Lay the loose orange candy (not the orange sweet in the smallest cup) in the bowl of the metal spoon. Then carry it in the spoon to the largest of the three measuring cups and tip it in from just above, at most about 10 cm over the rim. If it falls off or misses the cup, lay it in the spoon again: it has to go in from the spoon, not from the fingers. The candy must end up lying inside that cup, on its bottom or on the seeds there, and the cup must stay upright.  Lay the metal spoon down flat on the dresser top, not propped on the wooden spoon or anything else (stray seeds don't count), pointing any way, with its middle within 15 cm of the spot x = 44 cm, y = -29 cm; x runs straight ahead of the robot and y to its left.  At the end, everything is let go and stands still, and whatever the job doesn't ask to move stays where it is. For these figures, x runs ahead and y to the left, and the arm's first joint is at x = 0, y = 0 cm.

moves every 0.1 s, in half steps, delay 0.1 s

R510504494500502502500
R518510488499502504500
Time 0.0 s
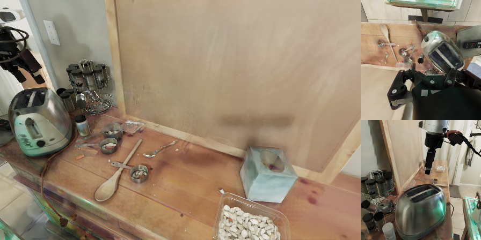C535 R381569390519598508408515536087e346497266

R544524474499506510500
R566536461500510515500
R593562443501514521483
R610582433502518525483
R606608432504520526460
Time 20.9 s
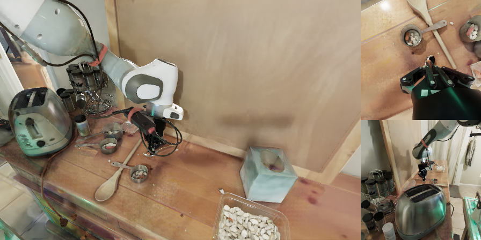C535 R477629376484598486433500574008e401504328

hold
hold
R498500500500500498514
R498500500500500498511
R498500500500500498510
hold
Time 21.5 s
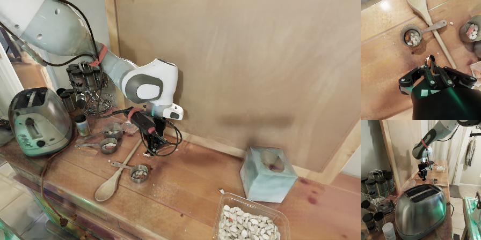C535 R477629376484598486432500574019e400504328

hold
hold
hold
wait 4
R502486500
R504476501
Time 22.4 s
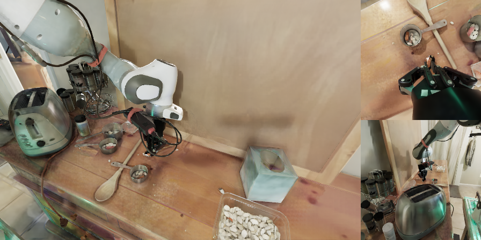C535 R477629376484598486432500574019e400504328

R515470512503502497500
R523468522504502493500
R540480537509504488505
R554492553512504485505
R549514550512504486500
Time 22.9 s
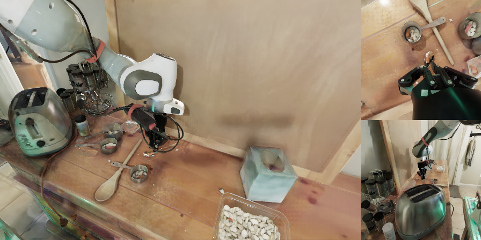C535 R481625380490599491432500573024e399503327

R540532543509506490500
R527542532505506495500
R518546525504506499500
R513540520
R510532519
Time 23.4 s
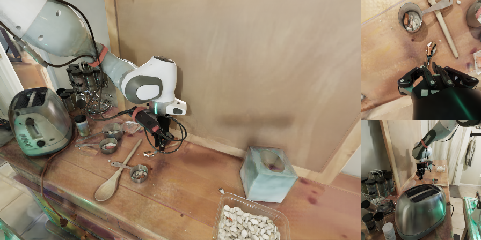C535 R485630383495600494433501574024e401505329

R508522517
R508514517
R508510517
R508508517
R506508516
R506508516
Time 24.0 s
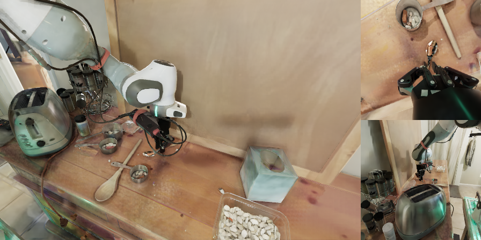C535 R486631383495600495433501574024e402506330

R509508515
R508508510
R507506504
R504502501
hold
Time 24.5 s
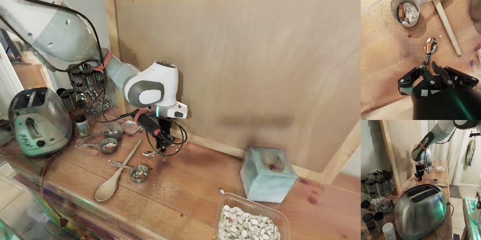C535 R487633385495600496434500575024e403507331

hold
R497498497
R497498497
R497498497
R497498497
R497498497
R497498497
R497498497
R497498497498498501476
R497498497498498500476
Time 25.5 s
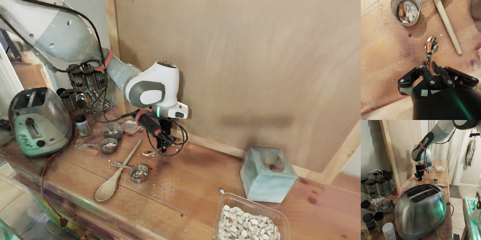C535 R487633385494600495434500575020e403507331

R499498498498498500480
R500498500500498500489
R500498500500498500494
R500498500500498500494
R500498500500498500494
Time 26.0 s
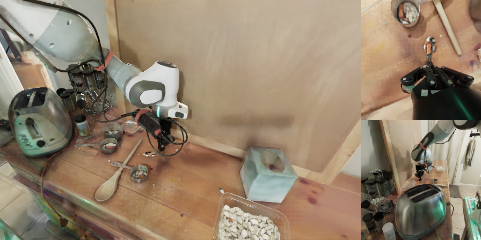C535 R486632385494600495434500575006e403507330

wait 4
R499492498
R499484496
R489464495500504498494
R479444493501508496494
R454424501504524491494
R429412504507540487494
R401414516508550484494
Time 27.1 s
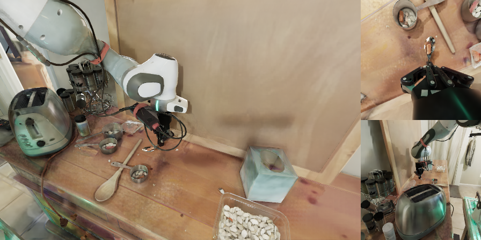C535 R484623387496600498440499580006e398503327

R385420522509556482494
R380436533510556478494
R380450541510556478494
R384470551510552478494
R386484557509548480494
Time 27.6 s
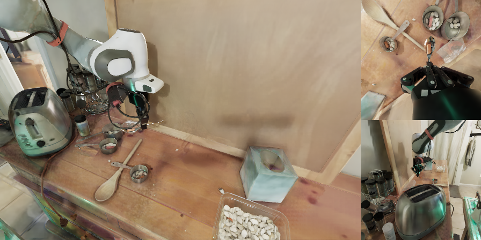C535 R464610396506600500468502595006e384495319

R398498559509542482494
R408506559506538483494
R429510550506532485494
R443512543507526487494
R461512531507520489494
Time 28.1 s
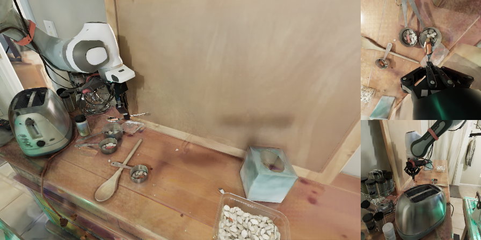C535 R447609407516599499488503599006e378493317

R474512522506516493494
R486510513505510495494
R492510506505508497494
R497510503505506497494
R497510503505504497494
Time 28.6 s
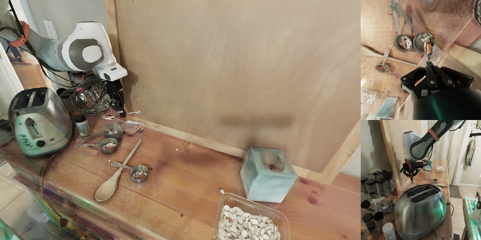C535 R445609409518598499493503600006e377493318

R497510503505504497494
R497510503505504497494
R495510503
R496508501
R498504501
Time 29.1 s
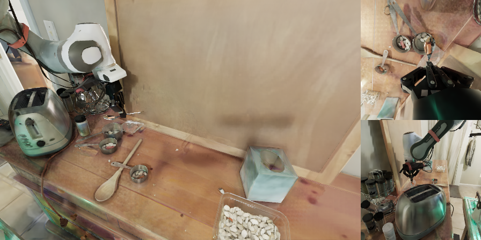C535 R444610410519598500495501600006e377493318

hold
hold
hold
hold
hold
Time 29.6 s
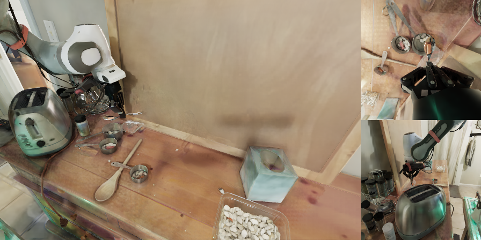C535 R444610410519598501495500600006e377493318

hold
hold
hold
R500498500506496500494
R500500502512494501494
R498502500524490502494
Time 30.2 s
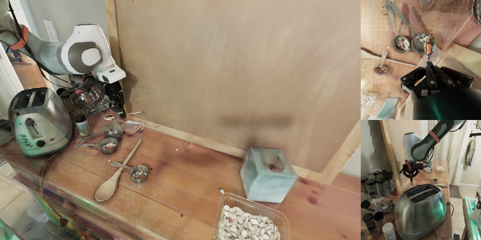C535 R445610411520598503495498600006e377492317

R495504497534486503494
R492504492542482505494
R491504487545480503494
R493502486541482502494
R493500486537484501494
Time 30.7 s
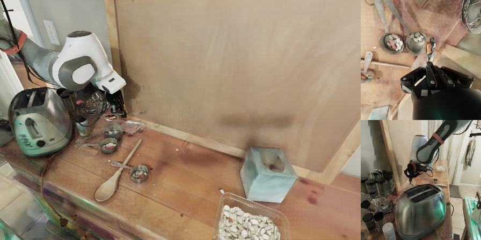C535 R444611413517594529487473595006e376491314

R495500486531486500494
R496500491527486499494
R495500495523486498494
R494500499523488498494
R496498499523488498494
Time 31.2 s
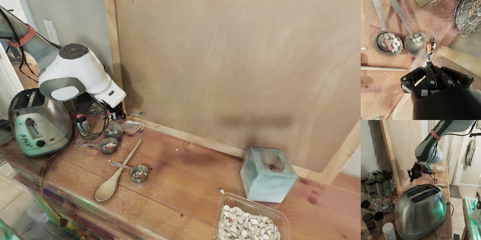C535 R444612411513587547481456588006e374491312

R498498501523488498494
R501496504525486498494
R503494511529484499494
R502494517535482501494
R503492521541480500494
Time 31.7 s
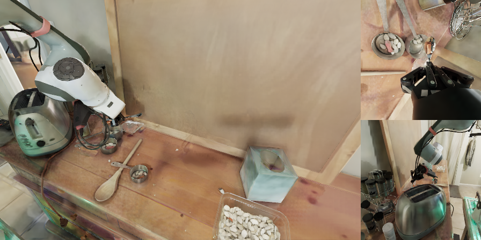C535 R442613409510580560477444579006e374491312

R507492520543482501494
R512490519544482499494
R514492518535486499494
R511496513527490499494
R507500512517494498494
